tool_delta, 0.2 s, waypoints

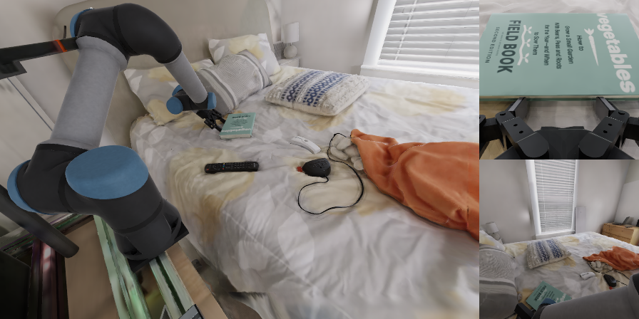R -150 492 955, 70 71 -12, -17 -1 -99, 85. Camera 502, -7 61 79, 99 12 0

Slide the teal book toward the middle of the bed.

R522498516499500501500
